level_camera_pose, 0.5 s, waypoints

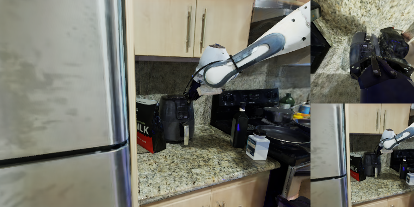R 203 176 789, -19 86 48, -93 0 -37, 0. Camera 439, 0 22 98, 100 0 0
R551544447481586548407500463000

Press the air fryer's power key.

R548560449482586548406500466000
